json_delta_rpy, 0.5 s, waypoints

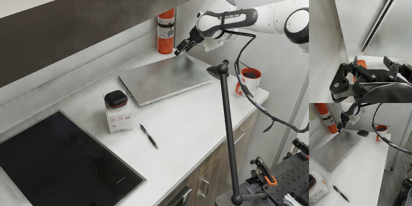R 869 -15 51, 43 35 -83, -35 92 20, 83. Camera -166 723 812, 66 -38 -65, -50 -87 0

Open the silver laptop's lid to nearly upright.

{"arm": {"position": {"x": 4.3, "y": 1.0, "z": 0.7}, "rotation": {"roll": 10.5, "pitch": 3.2, "yaw": -21.2}}}
